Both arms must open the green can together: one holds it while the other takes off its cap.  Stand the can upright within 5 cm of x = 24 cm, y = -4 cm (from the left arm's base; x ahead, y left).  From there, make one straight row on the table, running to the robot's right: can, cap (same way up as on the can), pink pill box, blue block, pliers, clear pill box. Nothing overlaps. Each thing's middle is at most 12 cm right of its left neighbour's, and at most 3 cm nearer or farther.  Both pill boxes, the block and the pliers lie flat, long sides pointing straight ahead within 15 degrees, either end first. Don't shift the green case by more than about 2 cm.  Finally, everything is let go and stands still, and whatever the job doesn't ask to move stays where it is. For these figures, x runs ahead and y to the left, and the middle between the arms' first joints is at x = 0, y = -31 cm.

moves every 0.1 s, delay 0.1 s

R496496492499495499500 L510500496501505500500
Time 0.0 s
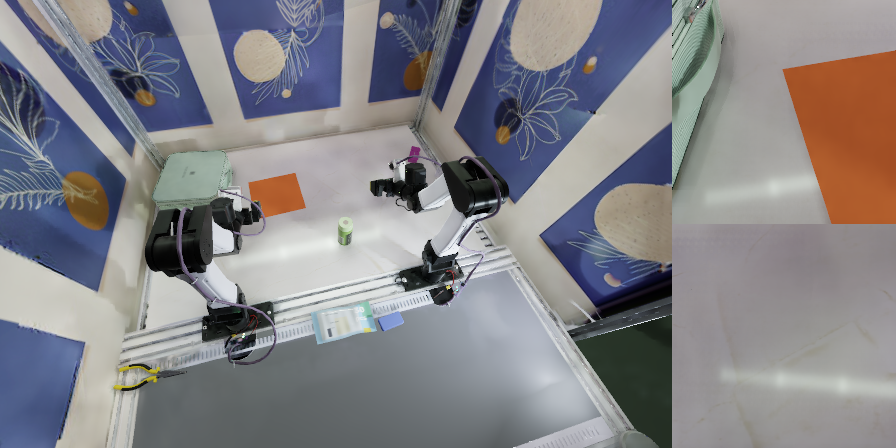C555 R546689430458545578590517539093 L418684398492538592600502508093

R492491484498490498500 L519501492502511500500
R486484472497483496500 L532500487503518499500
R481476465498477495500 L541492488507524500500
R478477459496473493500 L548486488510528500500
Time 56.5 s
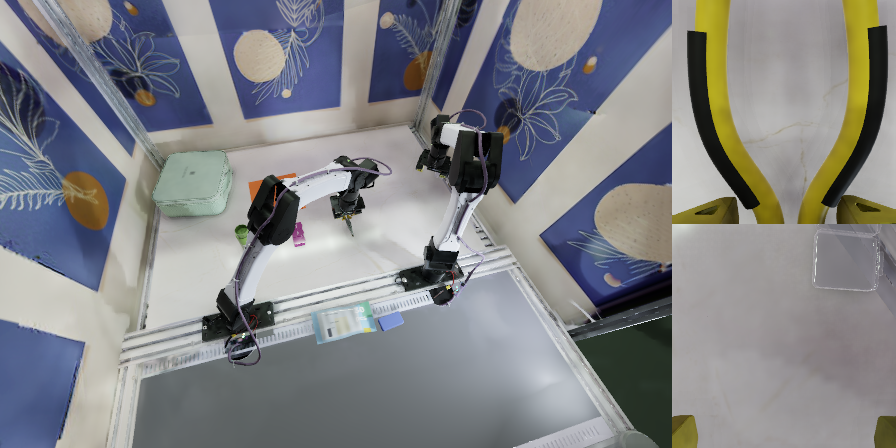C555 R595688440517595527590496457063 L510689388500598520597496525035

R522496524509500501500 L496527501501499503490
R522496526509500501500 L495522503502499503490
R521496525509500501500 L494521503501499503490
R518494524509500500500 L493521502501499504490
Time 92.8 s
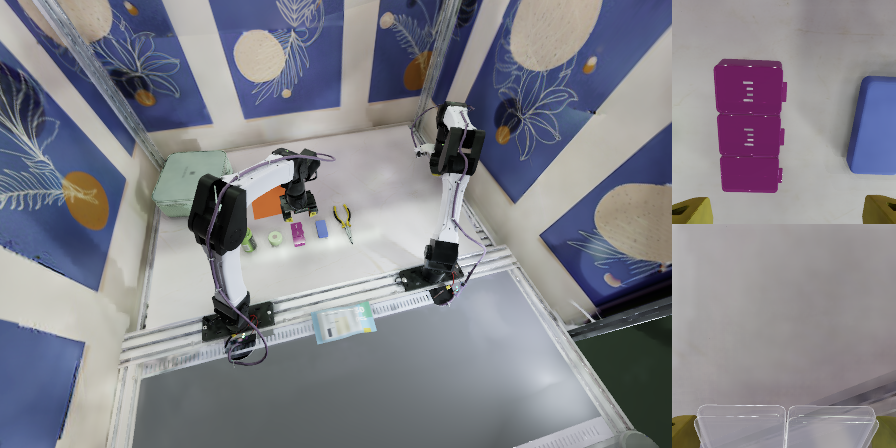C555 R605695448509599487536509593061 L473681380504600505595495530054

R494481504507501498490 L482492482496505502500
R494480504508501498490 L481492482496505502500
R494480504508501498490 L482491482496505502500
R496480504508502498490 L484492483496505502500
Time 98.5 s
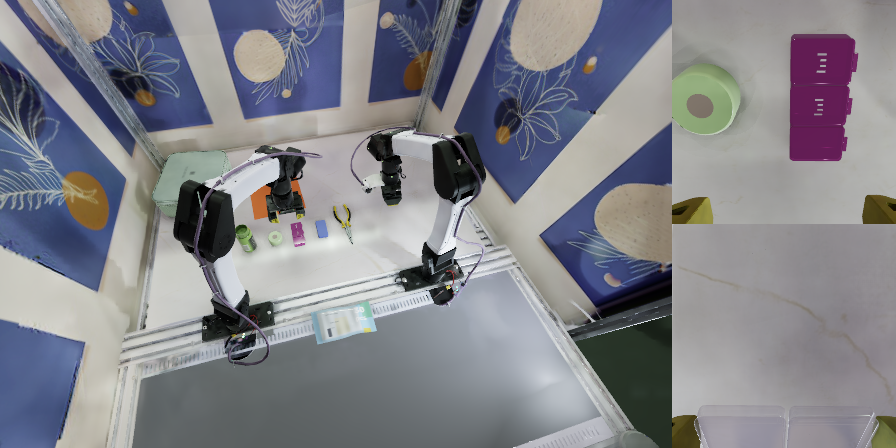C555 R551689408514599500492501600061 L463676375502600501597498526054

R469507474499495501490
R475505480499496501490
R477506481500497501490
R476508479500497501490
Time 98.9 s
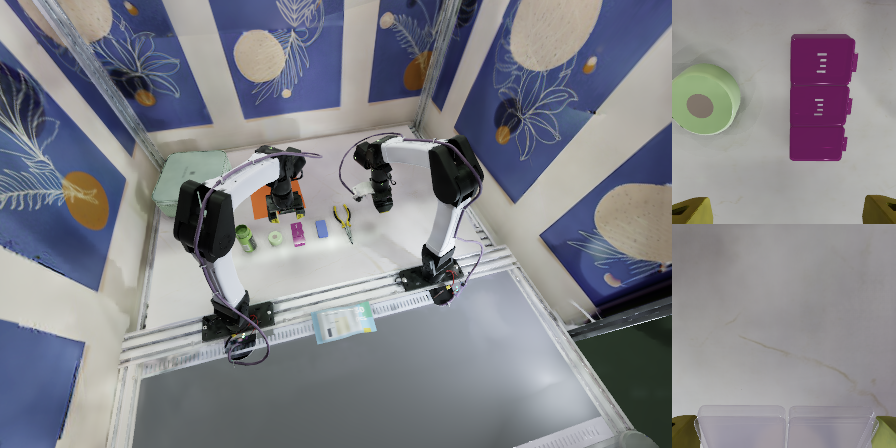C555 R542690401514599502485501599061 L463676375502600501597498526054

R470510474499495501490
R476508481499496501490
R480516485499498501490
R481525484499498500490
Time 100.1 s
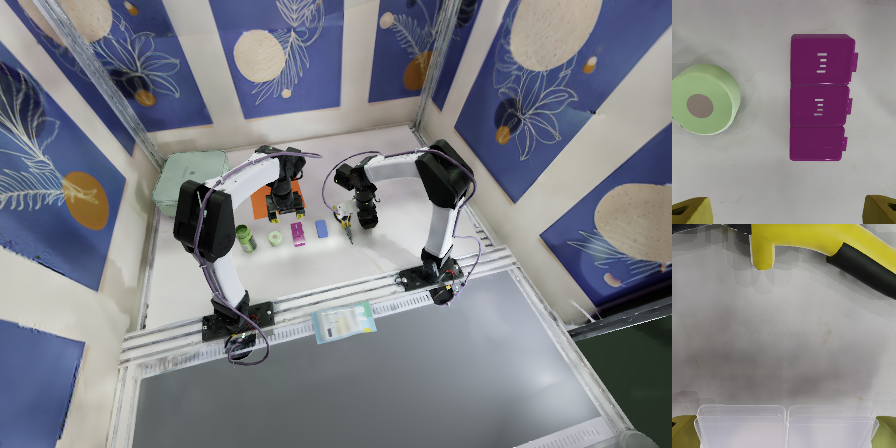C555 R529699391512599506475497597063 L463676375502600501597498526054

R502512498497501498514
R502512499496501498500
R502512498496501498500
R502512498496501498500
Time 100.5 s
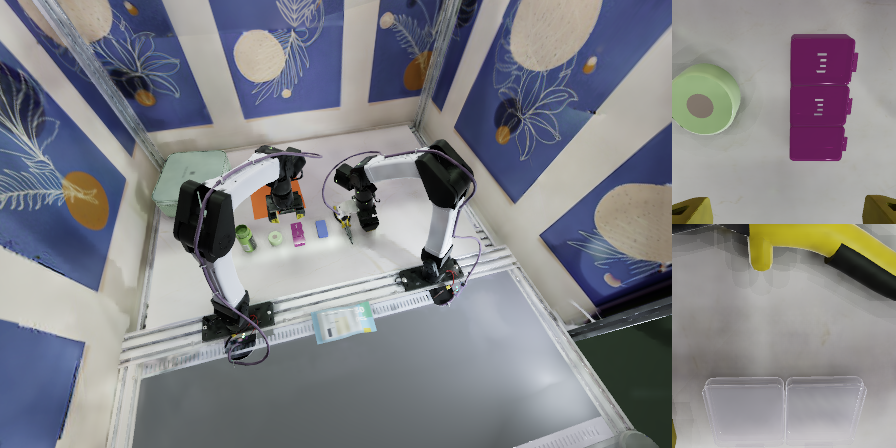C555 R529699391512599506475497597079 L463676375502600501597498526054

R502502498496501498500
R502492498496501498500
R502476498496501498500
R502461498497501498500
R502448498497501499500
R505441496497501498500
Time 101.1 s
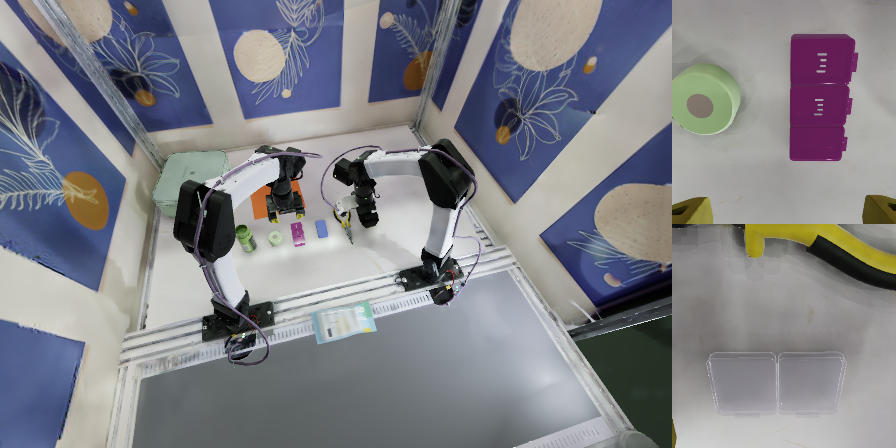C555 R528692392512599506475497597079 L463676375502600501597498526054

R508446494496501497500
R510454491495501496500
R512473490494501495500
R511486491494501495500
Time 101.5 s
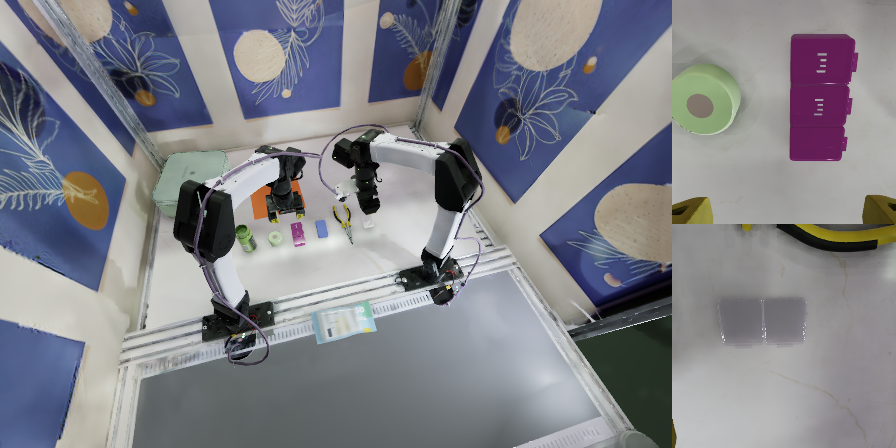C555 R527676393510599507475495597079 L463676375502600501597498526054

R509495493495501496500
R506497495496501498500
R503497497497501499500
R502497498497501499500
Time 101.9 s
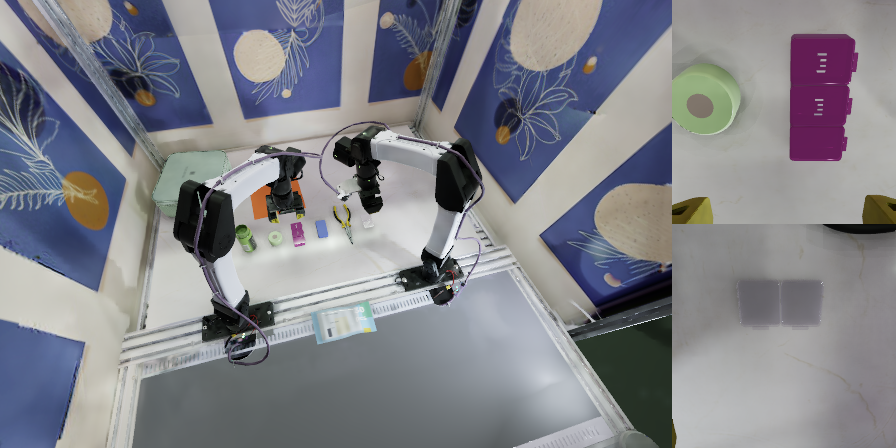C555 R529674391513599505475498597079 L463676375502600501597498526054

R502497498
R502497498
R501497499
R501497499
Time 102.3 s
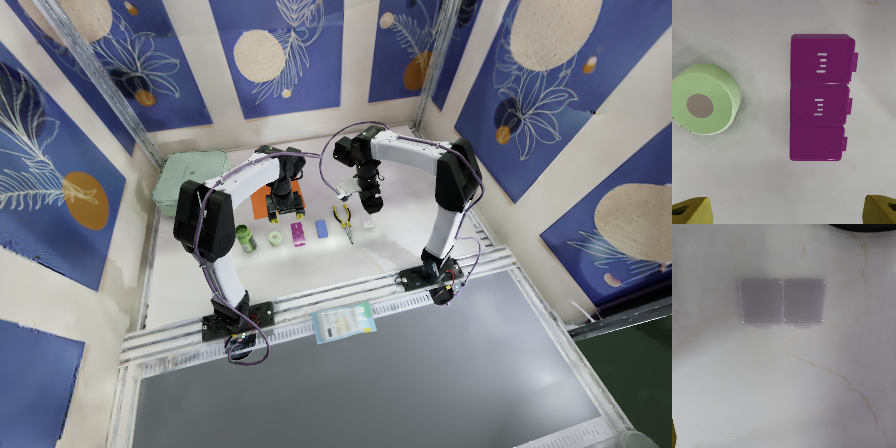C555 R529674391513599505475499597079 L463676375502600501597498526054

R501498499
hold
hold
hold
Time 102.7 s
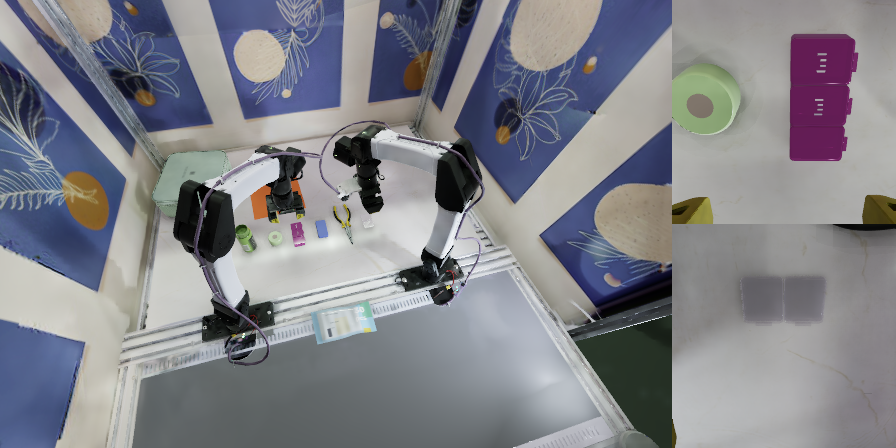C555 R529674391513599504475499597079 L463676375502600501597498526054

hold
hold
hold
R500502499
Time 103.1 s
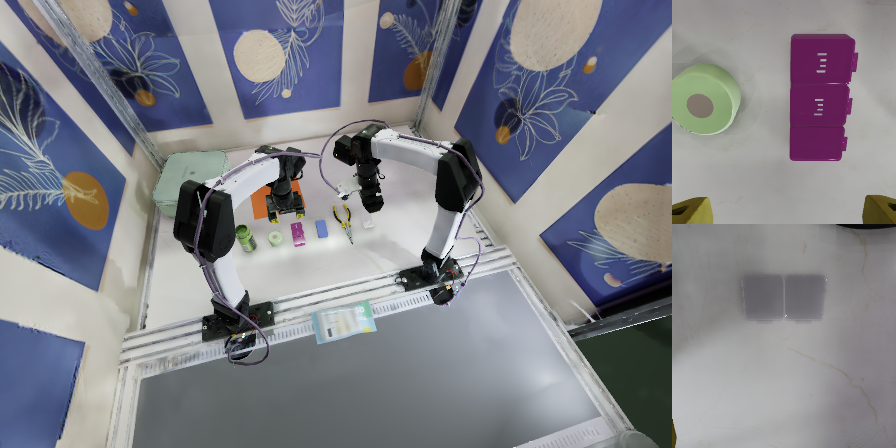C555 R529673391513599504475499597079 L463676375502600501597498526054

R500503500
R500503500
R500503500
R500503500
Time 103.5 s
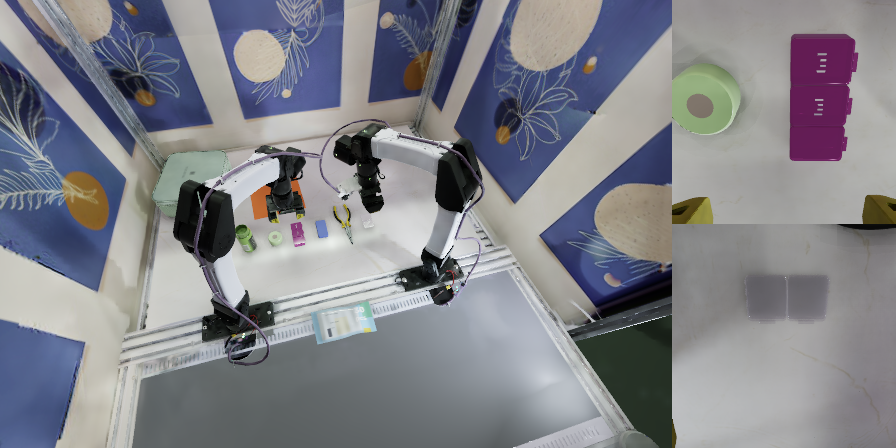C555 R529673391513599503476500597079 L463676375502600501597498526054

R500503500
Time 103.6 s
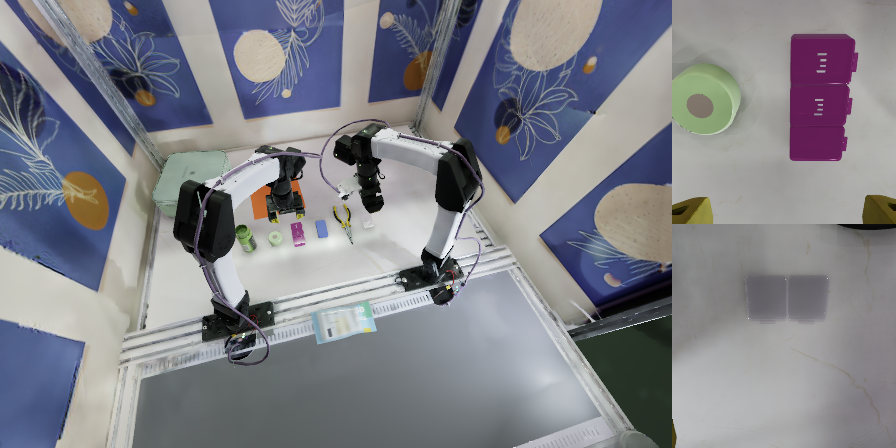C555 R529673390513599503476500597079 L463676375502600501597498526054

done
